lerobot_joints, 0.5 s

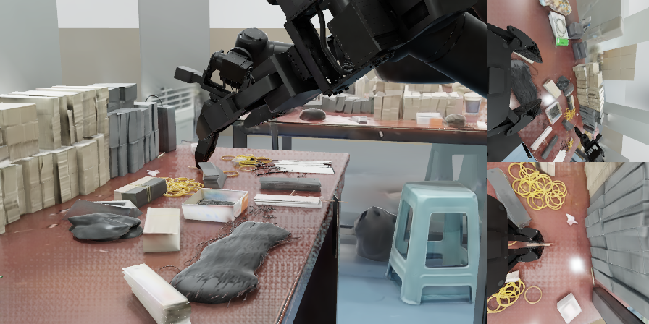R joints -29 -22 25 -86 -92 61 -69, 495 -175 15, 33 -3 -94, -9 -100 0, 5. L joints 32 7 59 -140 1 44 -78, 270 429 208, 75 -36 -56, -41 -91 3, 92. Camera 46 1201 354, 23 -95 -23, -97 -24 0
{"right_j1.pos": -28.8, "right_j2.pos": -21.7, "right_j3.pos": 25.3, "right_j4.pos": -85.7, "right_j5.pos": -92.0, "right_j6.pos": 61.5, "right_j7.pos": -68.6, "right_grip.pos": 5, "left_j1.pos": 32.2, "left_j2.pos": 7.2, "left_j3.pos": 59.4, "left_j4.pos": -139.7, "left_j5.pos": 1.5, "left_j6.pos": 44.1, "left_j7.pos": -78.0, "left_grip.pos": 100}

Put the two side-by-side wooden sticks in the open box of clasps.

{"right_j1.pos": -29.3, "right_j2.pos": -21.1, "right_j3.pos": 23.8, "right_j4.pos": -87.8, "right_j5.pos": -95.9, "right_j6.pos": 62.5, "right_j7.pos": -73.6, "right_grip.pos": 0, "left_j1.pos": 32.2, "left_j2.pos": 7.2, "left_j3.pos": 59.4, "left_j4.pos": -139.7, "left_j5.pos": 1.5, "left_j6.pos": 44.1, "left_j7.pos": -78.0, "left_grip.pos": 100}
